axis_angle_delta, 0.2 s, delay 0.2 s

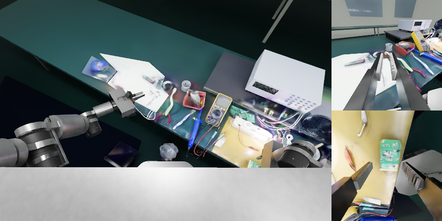R 214 -454 62, -1 0 -100, -92 40 0, 51. L 557 130 158, 56 -80 -22, -82 -57 1, 12. Base. Camera 83 2 869, 47 0 -88, 0 -100 0

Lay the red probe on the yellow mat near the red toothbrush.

right position: 4.0 3.5 4.1; rotation: 0.00 -0.01 1.00 13.7; gripper: 4.0
left position: 0.0 0.0 0.0; gripper: 1.1
